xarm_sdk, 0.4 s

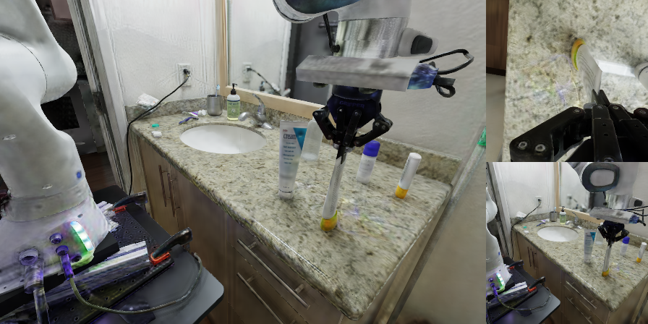R 388 -390 157, 8 1 -100, -3 100 0, 0. Camera -22 -512 330, 66 60 -44, 68 -73 2
arm.set_servo_cartesian([388.4, -389.9, 156.6, 179.8, 4.7, -178.2])
arm.set_gripper_position(0)

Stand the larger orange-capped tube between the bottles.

arm.set_servo_cartesian([390.0, -394.3, 156.6, 179.8, 4.7, -177.8])
arm.set_gripper_position(384)
